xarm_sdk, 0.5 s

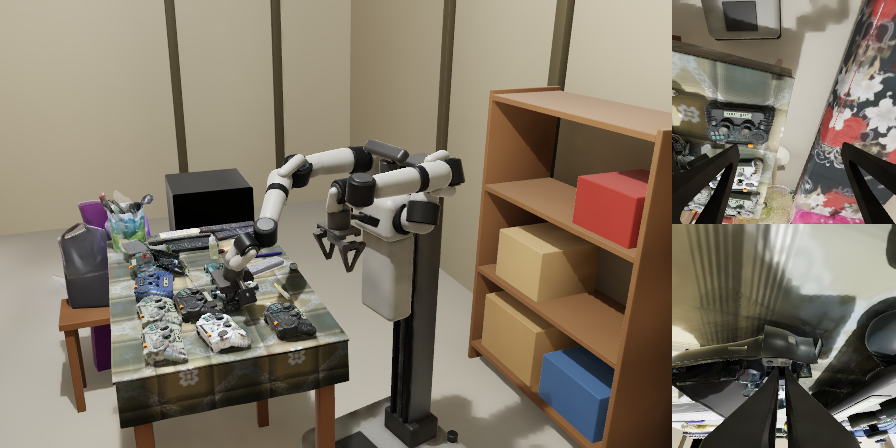R 550 -42 23, 1 -37 -93, 100 2 0, 5. L 390 271 211, 0 0 -100, -1 100 0, 89. Base. Camera 1159 1435 816, -51 -79 -34, -84 55 0
right.set_servo_cartesian([549.8, -41.8, 22.5, -179.8, 21.8, 91.2])
right.set_gripper_position(49)
left.set_servo_cartesian([389.7, 270.8, 210.8, -179.9, -0.2, -179.7])
left.set_gripper_position(842)
base.move(0.0, 0.0, 0.0)

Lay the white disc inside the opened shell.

right.set_servo_cartesian([549.6, -41.9, 21.2, -179.8, 21.8, 91.2])
right.set_gripper_position(190)
left.set_gripper_position(841)
base.move(-0.1, 0.0, 0.0)
